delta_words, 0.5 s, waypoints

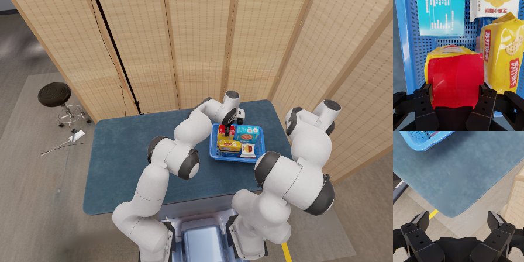R 547 987 553, 0 100 0, 60 0 80, 85. L 165 1096 717, 0 100 -2, -10 -2 -99, 55. Camera 1261, -2 84 55, 100 2 0

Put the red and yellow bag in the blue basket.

R ccw 1 close 1 L down 14 away 7 tipaway 1 close 40
